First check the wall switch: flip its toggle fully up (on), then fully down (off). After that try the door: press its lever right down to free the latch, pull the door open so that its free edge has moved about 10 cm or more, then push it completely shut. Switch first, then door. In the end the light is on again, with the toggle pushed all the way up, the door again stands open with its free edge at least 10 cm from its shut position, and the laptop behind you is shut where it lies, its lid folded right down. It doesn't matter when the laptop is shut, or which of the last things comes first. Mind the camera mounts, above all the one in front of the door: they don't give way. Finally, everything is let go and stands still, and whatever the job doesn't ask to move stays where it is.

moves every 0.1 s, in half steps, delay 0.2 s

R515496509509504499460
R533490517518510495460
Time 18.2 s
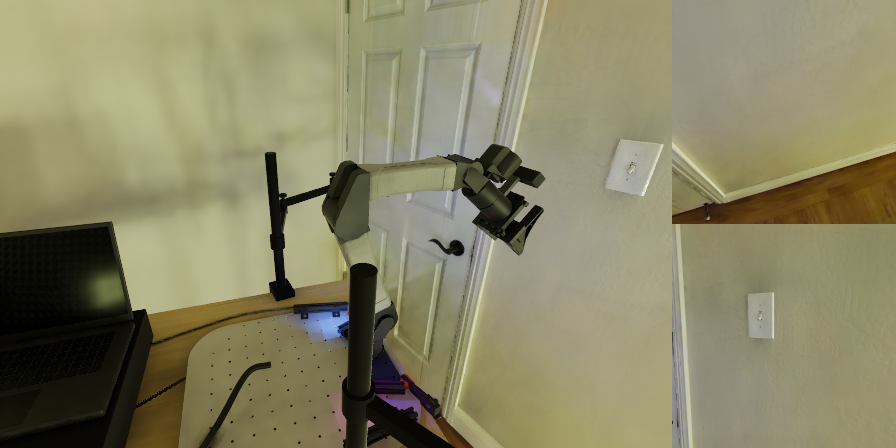C524 R604592425574563523530500405075

R556484531531516492460
R572482541541518493462
R580480546547520491483
R583476546551520491500
R581470548553520490500
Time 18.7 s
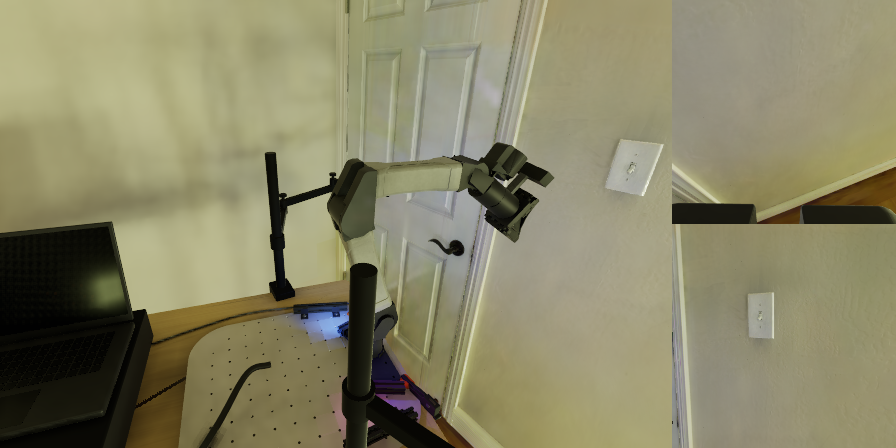C524 R613589429579556526521514403000

R583464546556518490500
R583462546556516490500
R582462545556514490500
R578464543557514492500
R575466542557512492500
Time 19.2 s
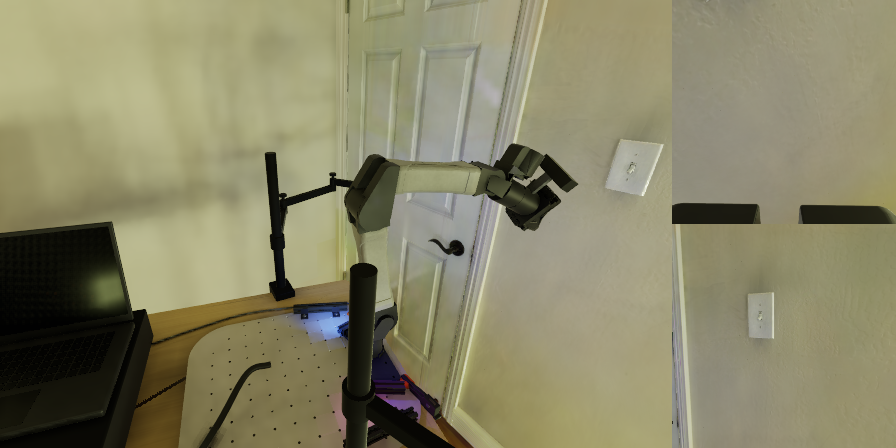C524 R628584436586542530511542410000

R574464538557510492500
R573462536558508491500
R571460532559506492500
R568460532559504492500
R565460530559502492500
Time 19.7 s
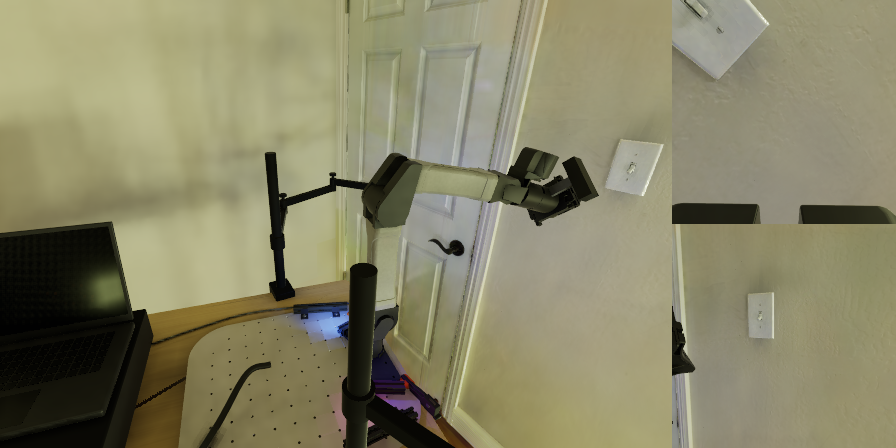C524 R641578442590527534507568427000

R562460529559502492500
R557462525558500493500
R556462523558498493500
R552462518558494493500
R550464515559494492500
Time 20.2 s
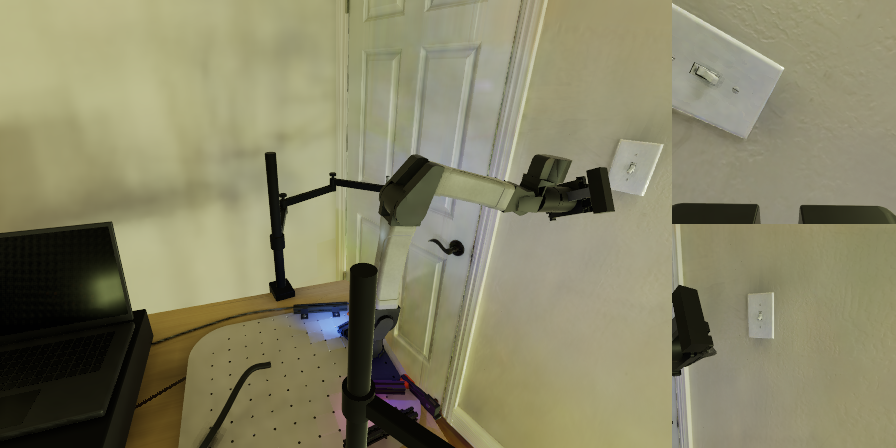C524 R652572446592512537509587451000

R545468511558490493500
R541470509558488493500
R536470508556486495500
R532472505556486495500
R522478505544486495500
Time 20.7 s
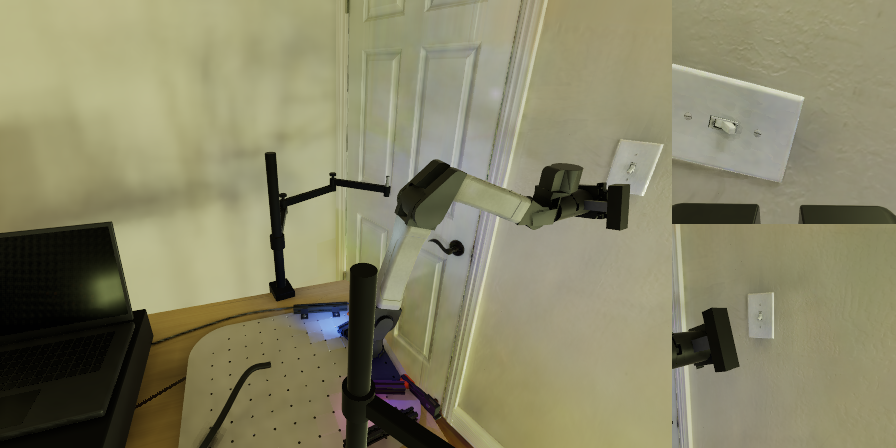C524 R662566448591493540514598486000

R515484505536488496500
R508492502523490499500
R507498503514494500500
R507506503507496500500
R508514502
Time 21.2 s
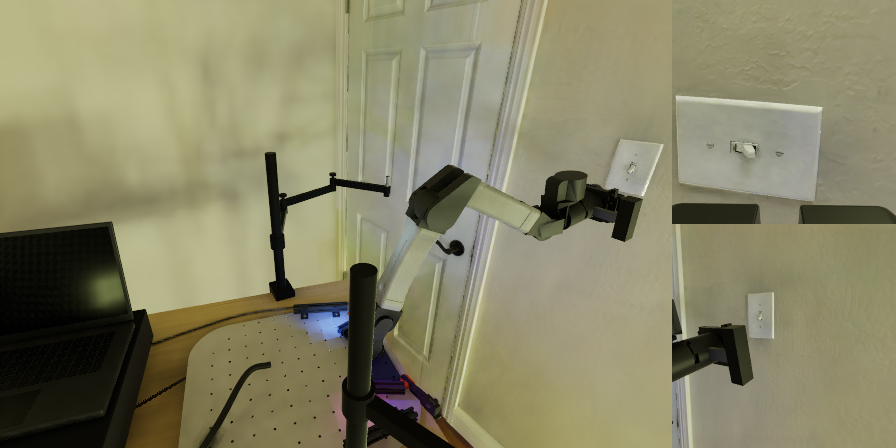C524 R664561448589482542517598507000

R508520502
R511524502
R511524502502498506500
R507518500
R502508499
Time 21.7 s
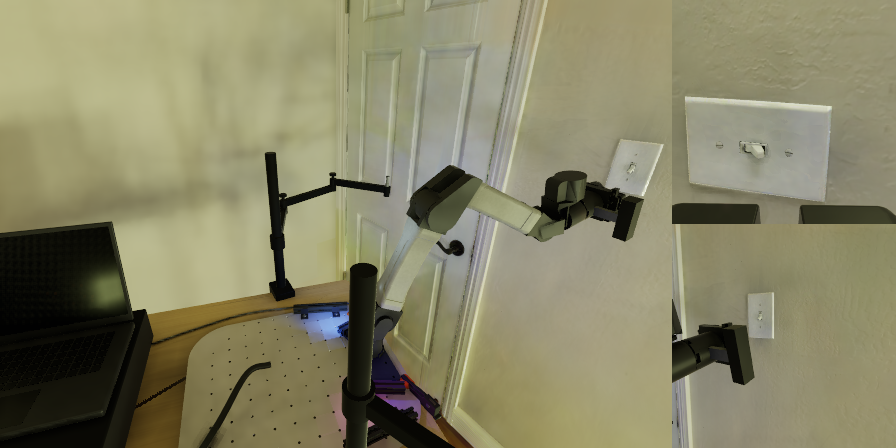C524 R665561449589480542517598509000

hold
hold
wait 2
R515498497
R532498494
R545500492
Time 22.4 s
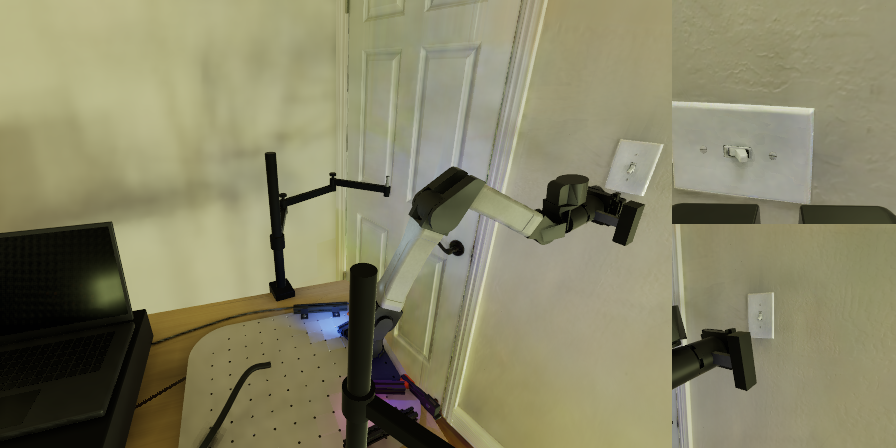C524 R665562449589481542516598510000

R551512491
R547524496498500508500
R542526502497498509500
R529524505498498508500
R525520505498498508500
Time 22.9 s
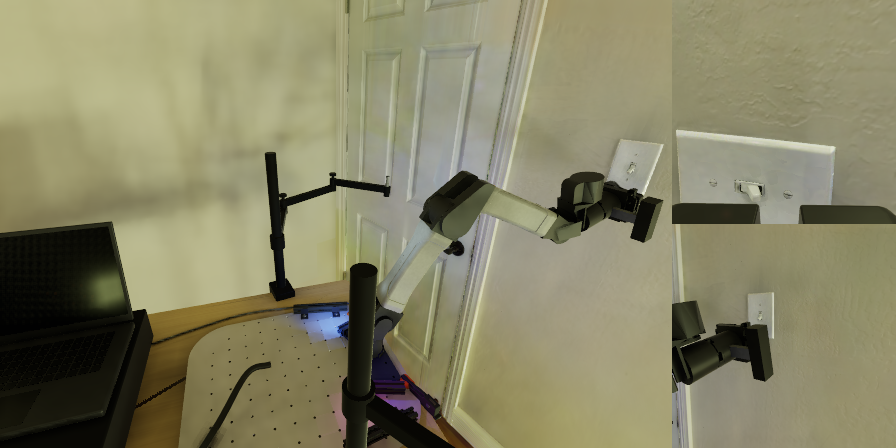C524 R673559447588478542520597510000

R522518505498500508500
R524516504498500508500
R524516504498500508500
R524516504498500508500
R522518505498500508500
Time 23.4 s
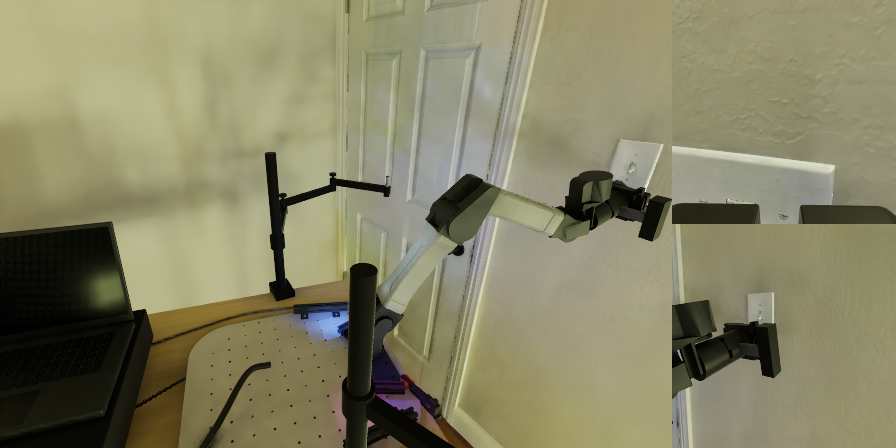C524 R677558447588478543520598510000

R521522503498500508500
R516524502498500508500
R511524502498500508500
R510524501498500508500
R508522502499500506500
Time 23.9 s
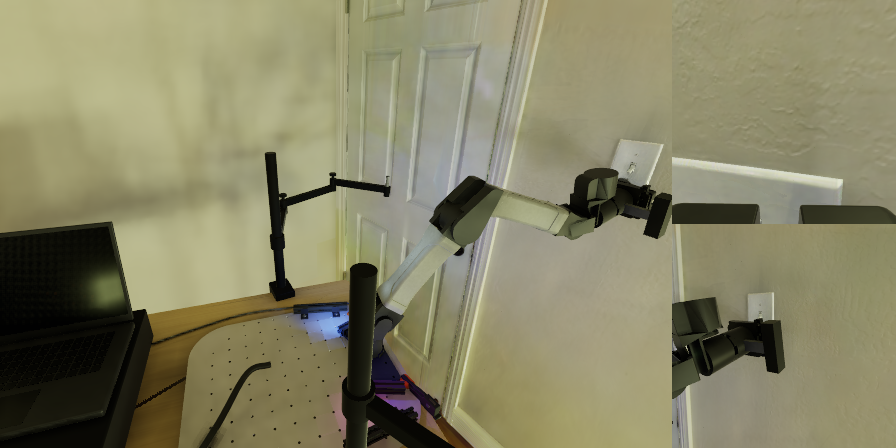C524 R679558448588478543519598510000

R508522502499500506500
R507520500
R506514501
R503506501
hold
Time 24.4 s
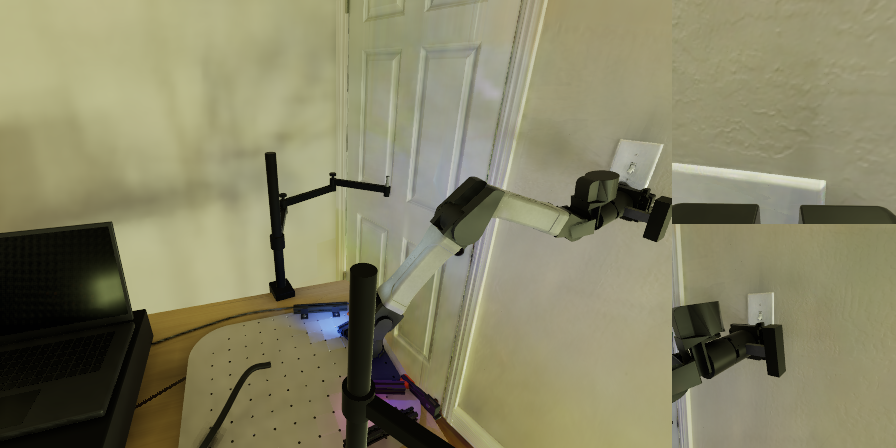C524 R680560448588481543517598510000

R499496498
R499496498
hold
R500496500
R498496501
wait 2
R498484501
R498472501
R498460501
R498456501
R497462499
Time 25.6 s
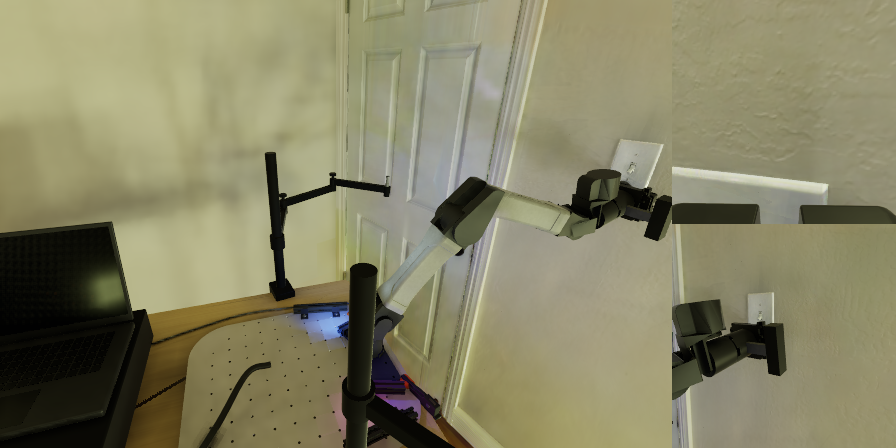C524 R680557448588480543518598510000

R497466499
R493458500
R486446497
R481436496501502494500
R473428496503502491500
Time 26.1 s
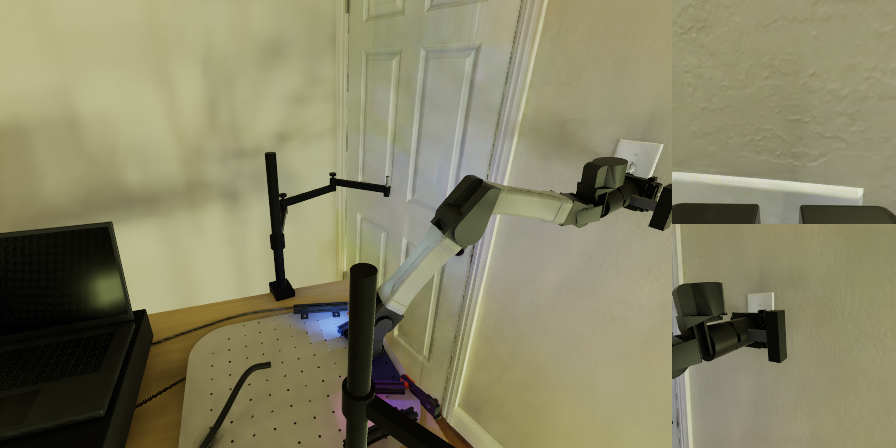C524 R680554448589486544512599508000

R471422495504502488500
R465416494503502486500
R464414492503502486500
R461412495505502485500
R461412495505500485500
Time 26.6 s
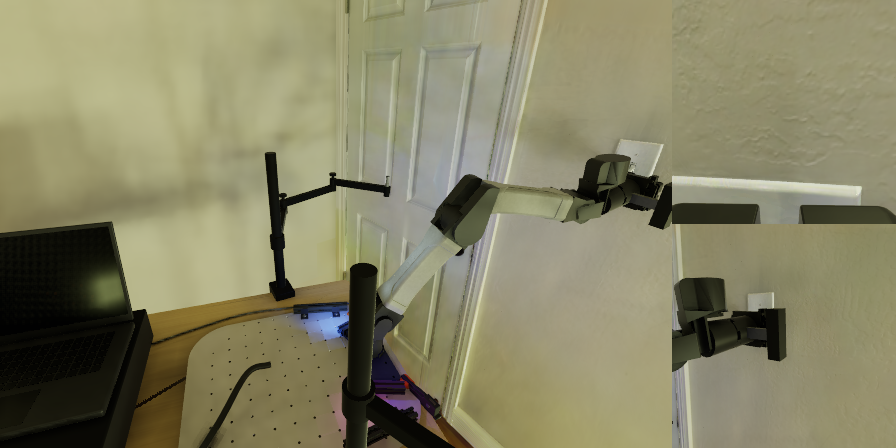C524 R680554448589488544509599508000

R462414493504500483500
R462414493504502483500
R463412495504502483500
R464412492504502483500
R465414494505502482500
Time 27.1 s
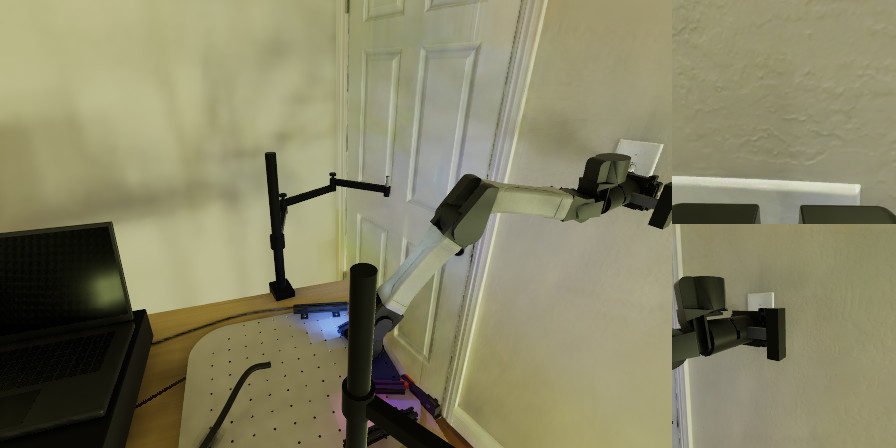C524 R680554448589489544508599508000

R468420495504500481500
R475432497504500481500
R486458497503500486500
R508512502
R532568505496500517500
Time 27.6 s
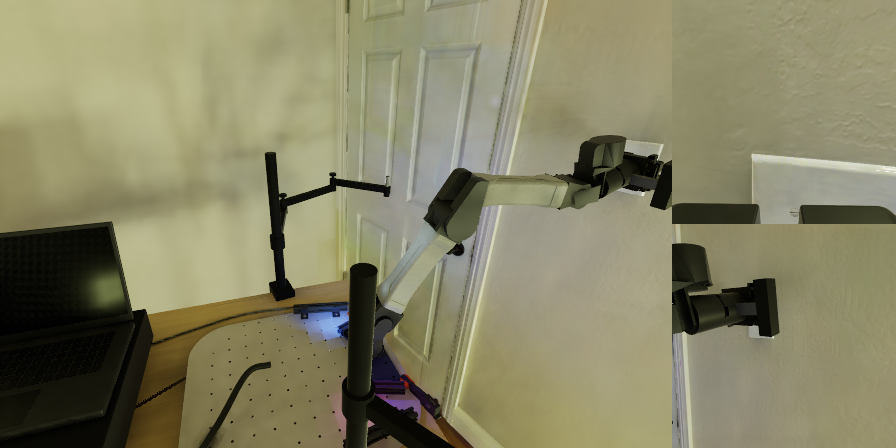C524 R672534446587474543523597511000

R543598508496500527500
R542596506496500527500
R537584505496500524500
R524558504496500517500
R507526503498500508500
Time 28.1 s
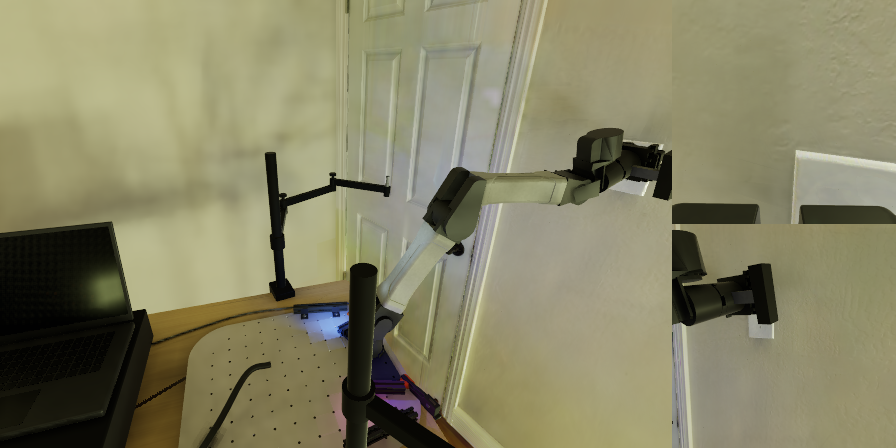C524 R675540447588478543519598510000

R496496501
R492482498501500494500
R492478498500500493500
R492478498500500493500
R492478498500500493500
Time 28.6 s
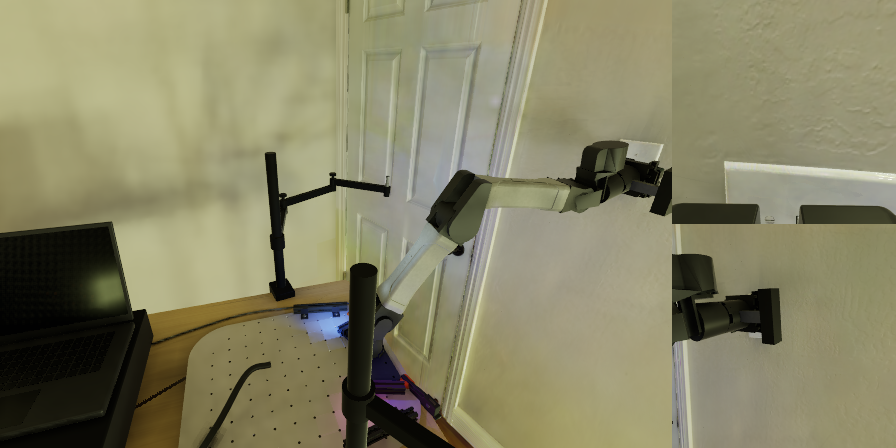C524 R677546447589484543513599509000

R492480498501500494500
R492480498501500494500
R493482500
R493484500
R493486500
R494486499
R494488499
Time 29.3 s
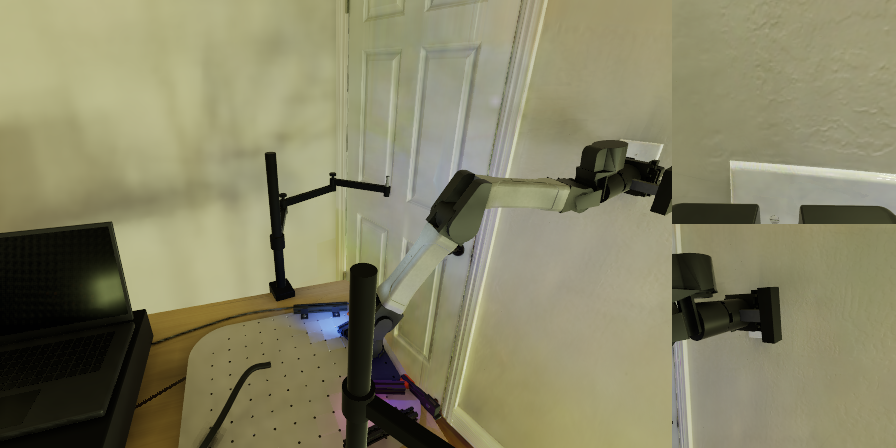C524 R677545447589483543515598509000

R496492498
R497494499
hold
R508496505
R516494506
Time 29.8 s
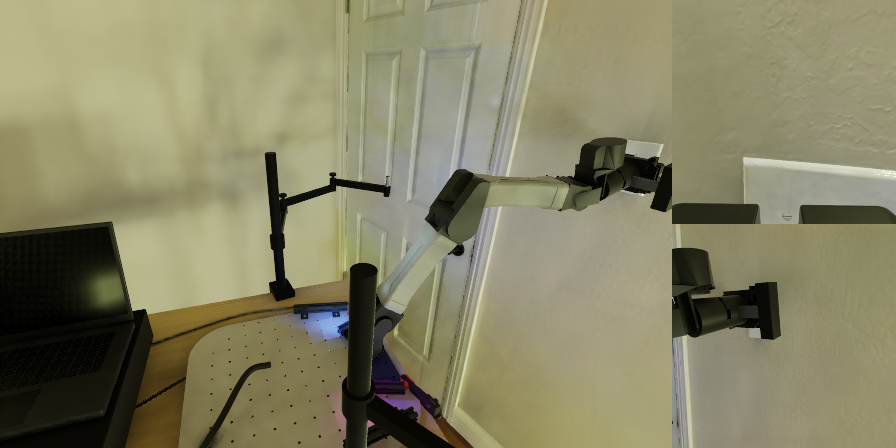C524 R676543447588481543516598510000

R524494508
R536508508
R547542510498500508500
R555574512496500517500
R553588511497500521500
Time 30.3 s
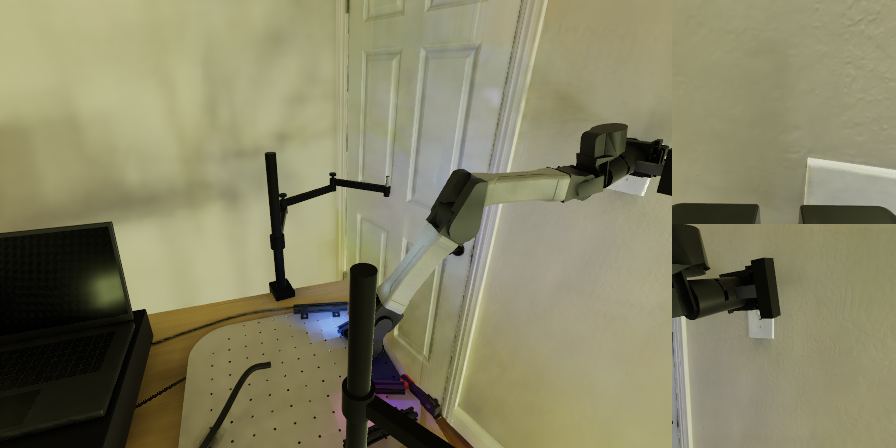C524 R674532447586473543524596511000

R543582511498500518500
R534578509497500514500
R533582507498500511500
R536598508498500511500
R537606509498500511500
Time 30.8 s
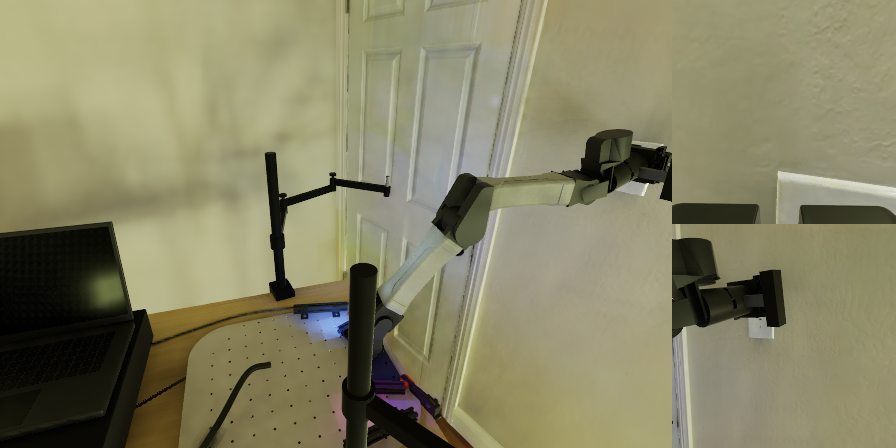C524 R678538447587476543521597510000

R534604509498500508500
R532600508499500506500
R520594506499500506500
R513596506498500508500
R498596504495500515500
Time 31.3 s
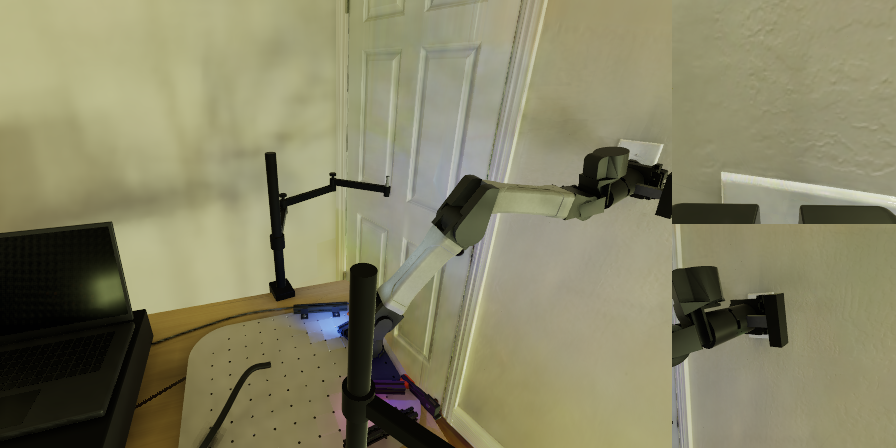C524 R680546447587474542523597511000

R485594503494500520500
R491580504494500520500
R484556501496500512500
R477526498
R470512498
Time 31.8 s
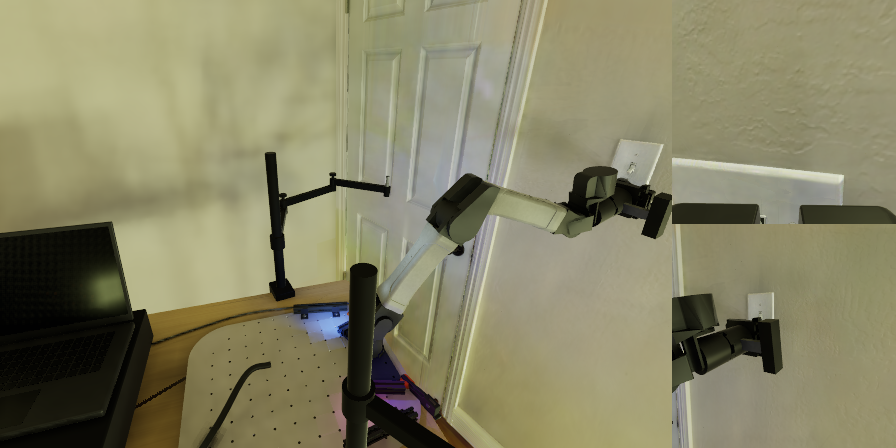C524 R677559446589482542515598510000

R472498497
R476496496498498494500
R481502496
R483510496
R483516499
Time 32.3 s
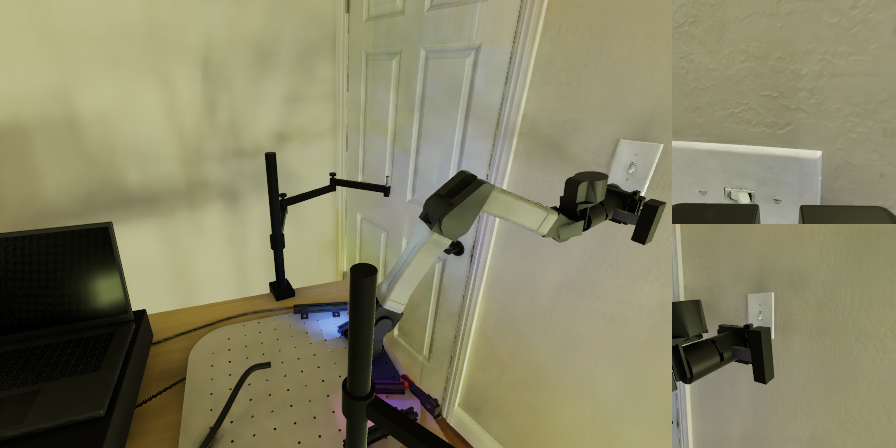C524 R672560446589481542516598511000

R484516501
R489510502
R494504502
R497502502
R497506502
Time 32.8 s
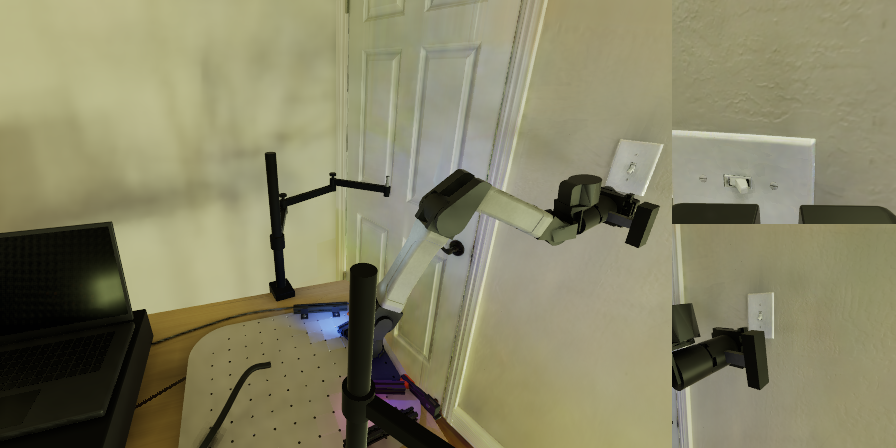C524 R670562445589481542516598511000

R497506502
R498506504
R499508503
R498506501
R500506500
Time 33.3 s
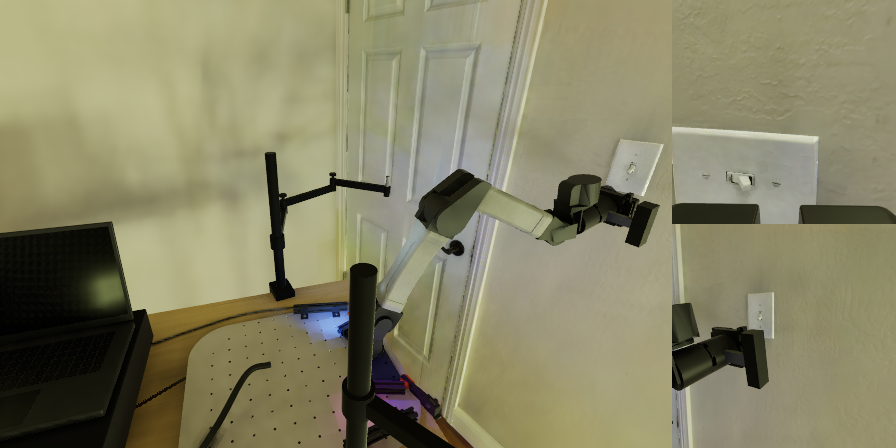C524 R669562445589481542516598510000

R500504500
hold
hold
R485518517499498503540
R468536535499496506540
R464542540497496507540
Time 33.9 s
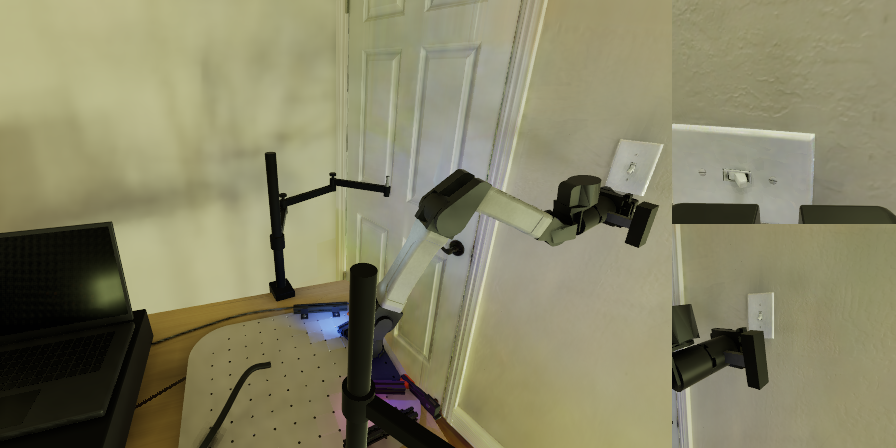C524 R669562446588481543516598510004

R458542553496496505540
R455538563498494504527
R453538559498496504517
R453540557498498504500
R456542553497498502500
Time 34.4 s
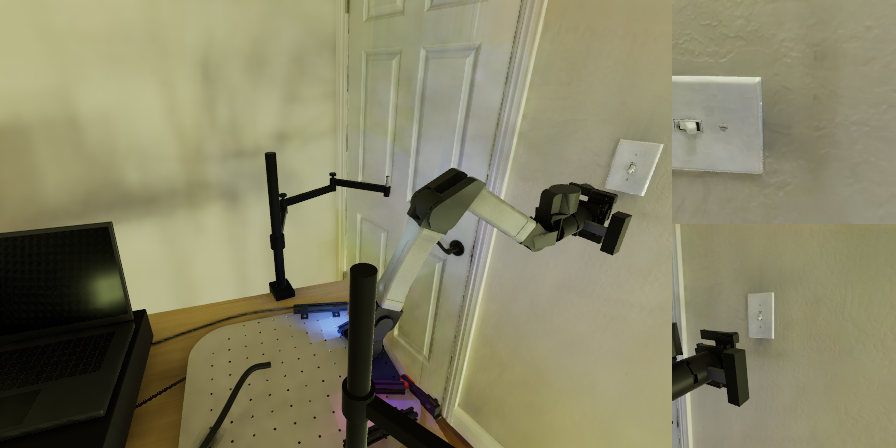C524 R659574455587489548509599507075

R457542552497500502500
R458542553498500504500
R457542554498500504500
R456540553498500504500
R457542552497500502500
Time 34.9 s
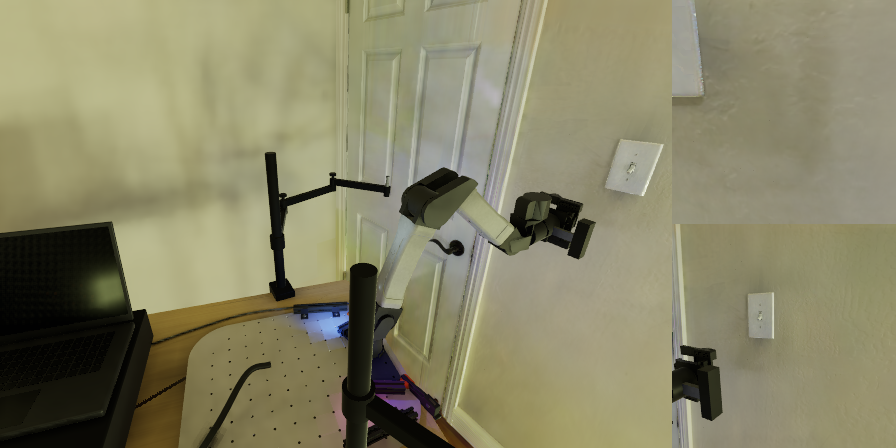C524 R649585466585495553503600504075

R457542552497500502500
R459542551498500504500
R457544552496500505500
R458548553496500505500
R460548552496500505500
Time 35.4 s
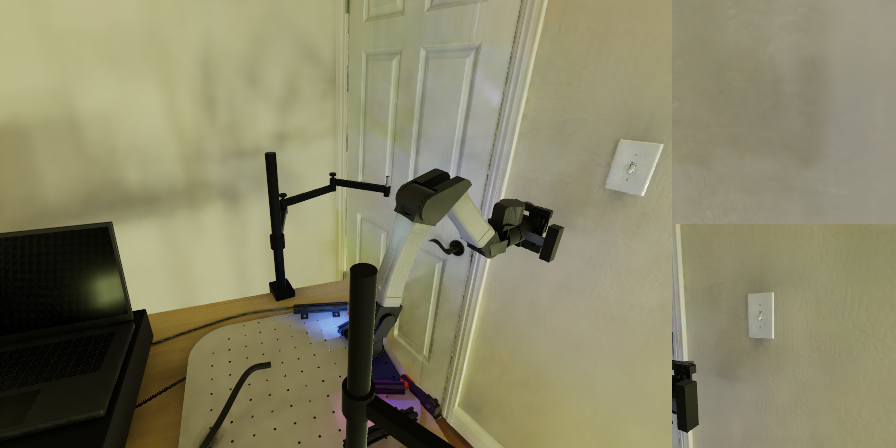C524 R639595477583500556499600501075

R460552552496500505500
R460560552494500506500
R462570551494500509500
R461580554492500510500
R462590556492500513500
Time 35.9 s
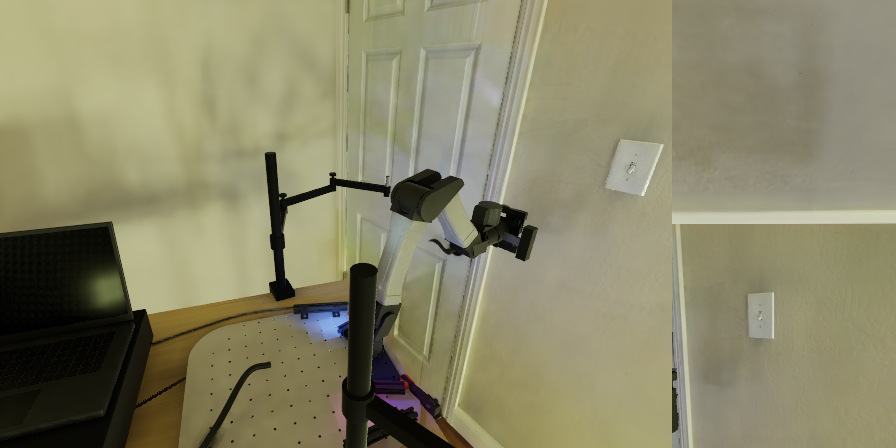C524 R628600487580502560498600499075

R461592554492500513500
R461592554492500513500
R461588554490500511500
R463584553490500511500
R460584552490500511500
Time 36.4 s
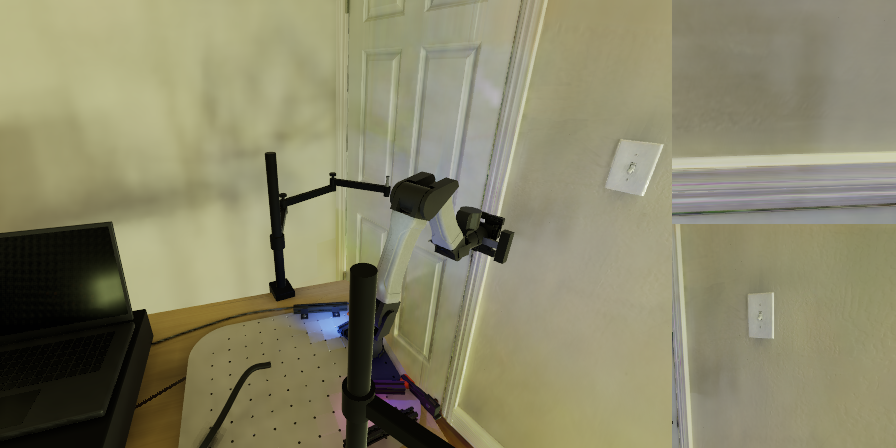C524 R619611497577508563493600495075

R458586553492502513500
R460586552492502513500
R458586553493502512500
R461580554493500512500
R462574556494502509500
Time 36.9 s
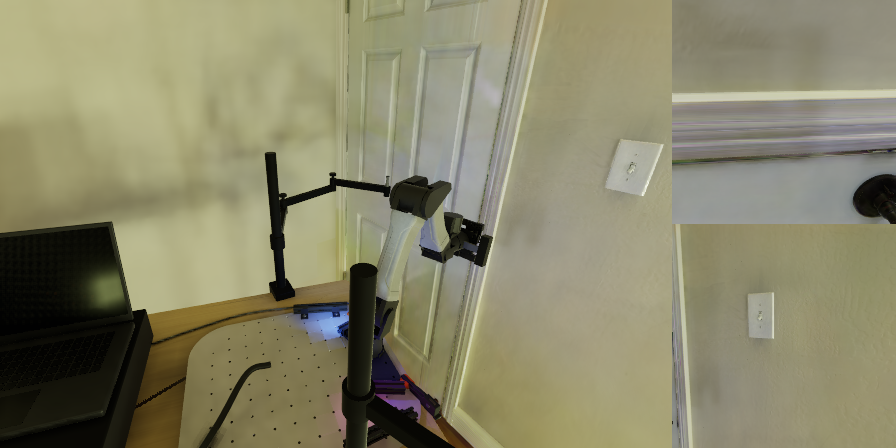C524 R608625509573516566488599488075

R464566559495500508500
R465564563495502508500
R465568561497502509500
R472572563497502509500
R477578567494502509500
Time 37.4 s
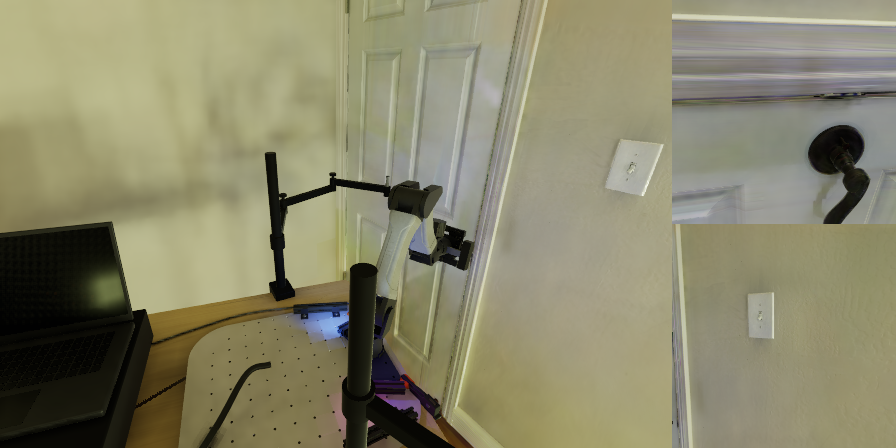C524 R599635520570522568485598484075

R483580566494502509500
R495582570492504510500
R508584571491504508500
R514582562491504508500
R518578553488504508500
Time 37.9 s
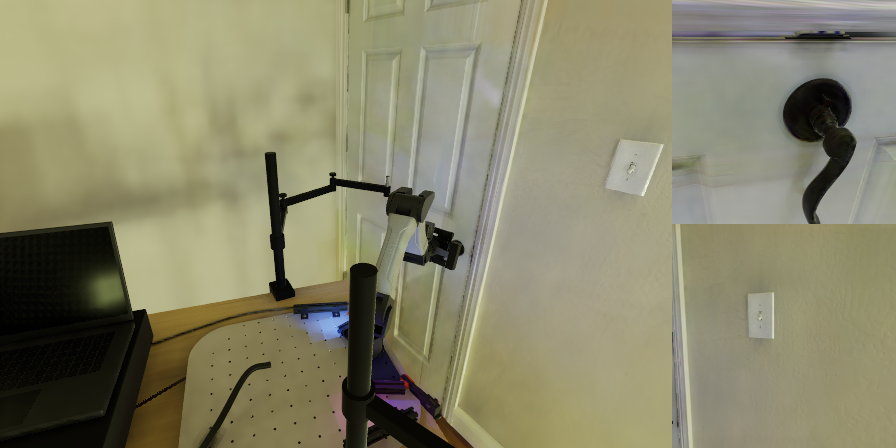C524 R596644534568523570484597484075

R516576542487504506500
R516570540486504504500
R510568534486504504500
R504566521486504504500
R504562517482504502500
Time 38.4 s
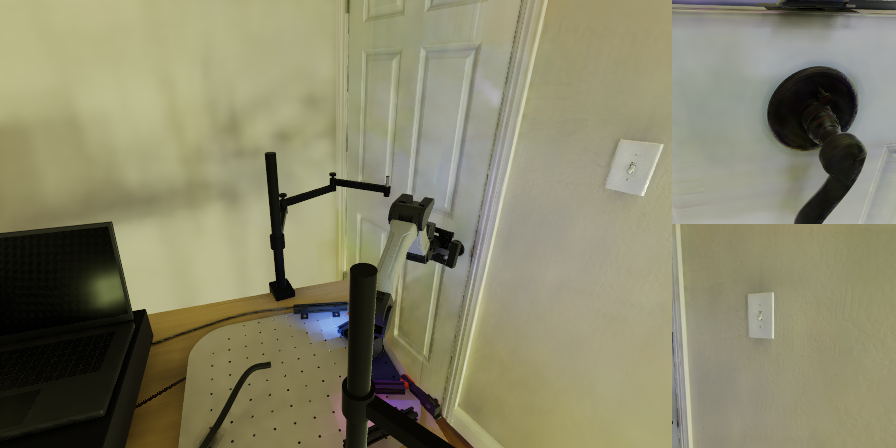C524 R600648543569523569484597484075

R503560515478504500500
R505554516476504496500
R504552514476502496500
R503556512475502495500
R505560511473502496500
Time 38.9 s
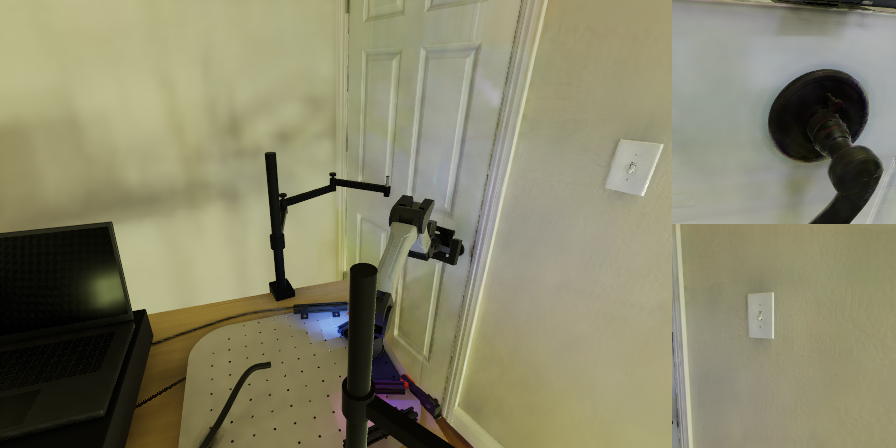C524 R603648547570524567487597480075

R503564508475502497500
R498564504479502501500
R496560501484504501500
R496558501486504504500
R496556501488504503500
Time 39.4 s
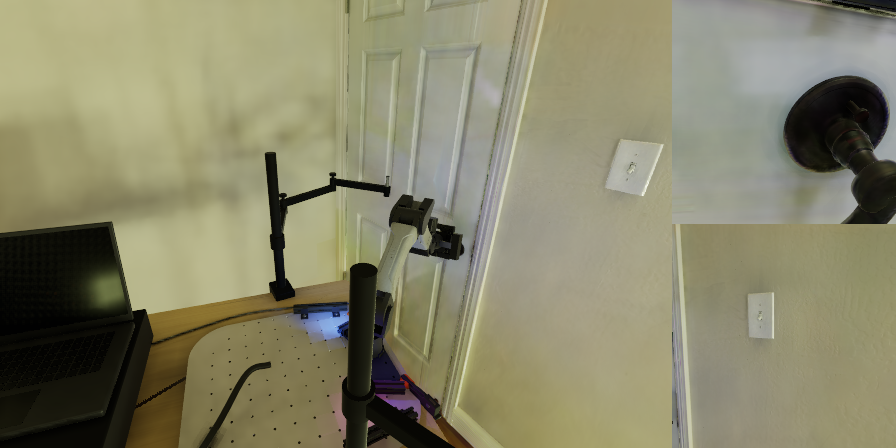C524 R604649548570525566490596473075

R494554502488502503500
R493548500491502504500
R492534498492502503500
R497512499
R502492503
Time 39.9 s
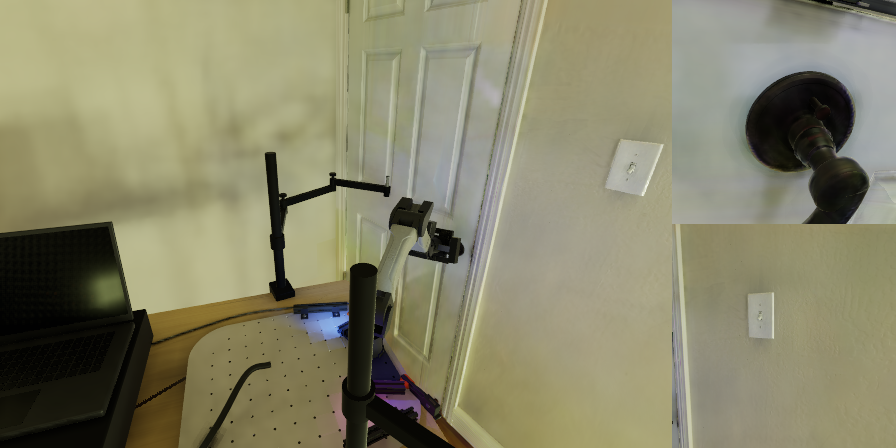C524 R603657548571531564488594467075

R505484504
R504486502
R503492501
R502492499
R502494499
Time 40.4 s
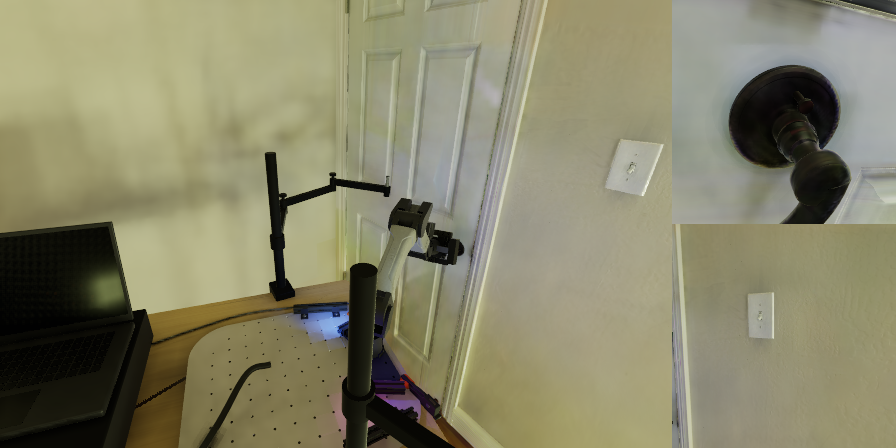C524 R603657548571531563489594467075

R502492499
R502492499
R502494499
R502494499
R502494499
R502496499
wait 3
R500498500500498500460
R497500499500498500460
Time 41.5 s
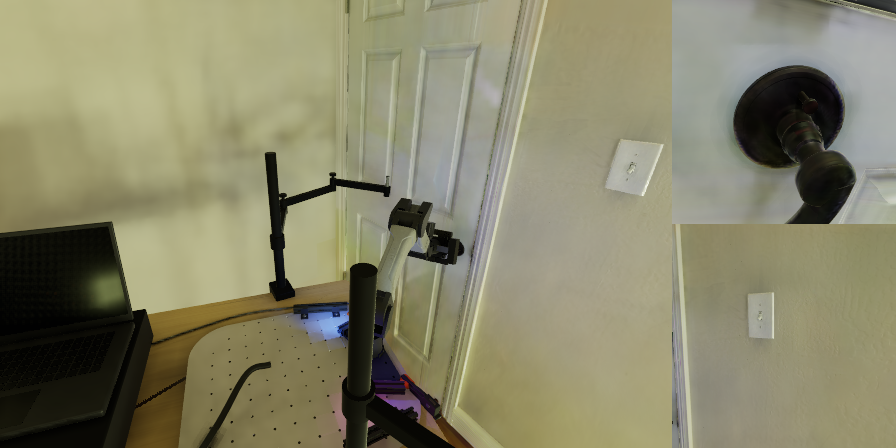C524 R603656548571530563489594468075

R497498499500498500460
R496500501500498500462
R499504498498500501478
R499502498496498498482
R501502497495498496483
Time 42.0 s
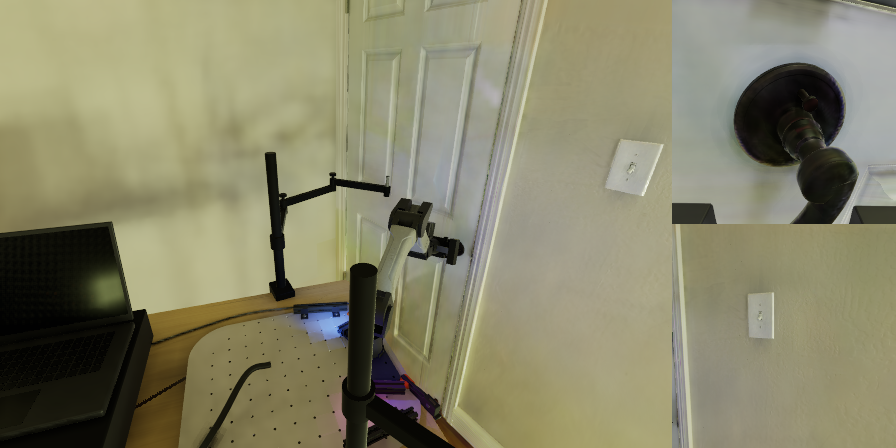C524 R603656548571530564487595470018

R501502497495498496483
R499500498495498496483
R499512498486498490490
R499522498477498484490
R504530495464498473490
R507540493451500465490
R510544489443500460490
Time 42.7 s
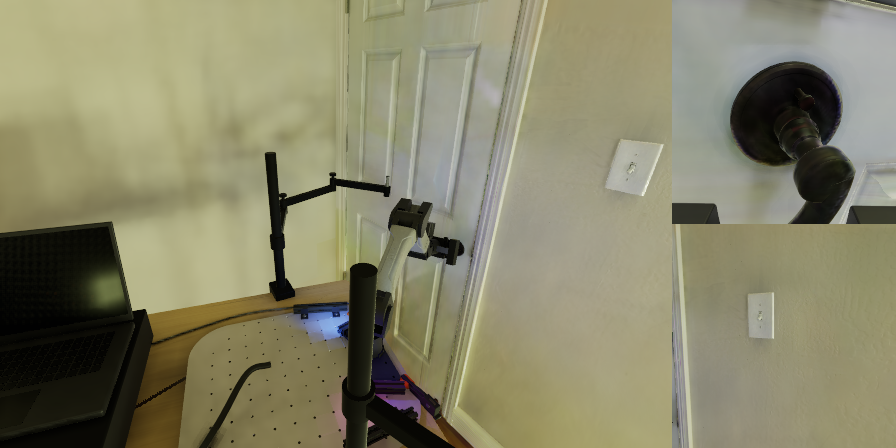C524 R603657548571530564489594468018

R512544485439502458490
R515544483438502457490
R516544480436502456490
R518542476435500454490
R520540475433500455490
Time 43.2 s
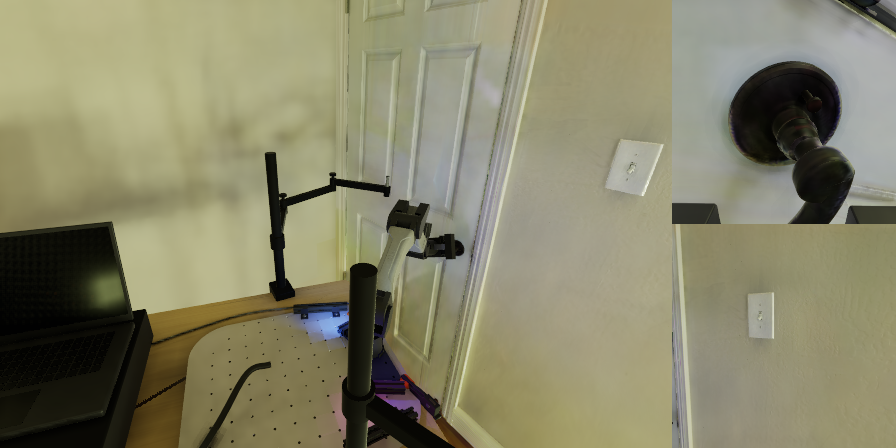C524 R604663547576532556506583445018

R520538473434500457490
R523532473439502461490
R522526476447500466490
R522524476448500467490
R522522476449500469490
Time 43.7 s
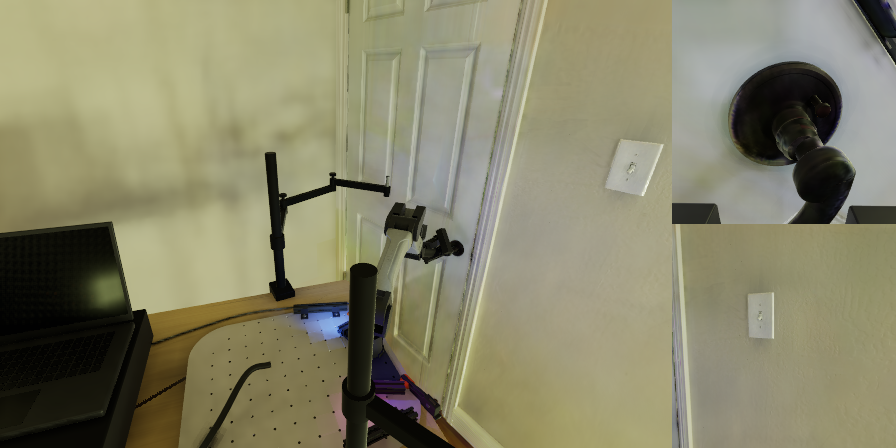C524 R605667545582530549519566427017

R522520476449500469490
R522516479455500472490
R520514480459500474490
R518510484465500480490
R516508485470502484490
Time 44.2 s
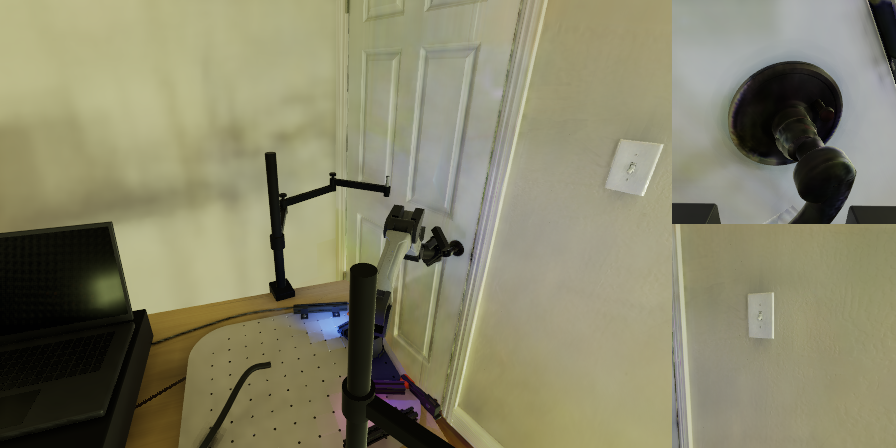C524 R606670543585528545527550417017

R516506487473502484490
R516506487474502486490
R516504487475502487490
R516504487475502487490
R512504490479502490490
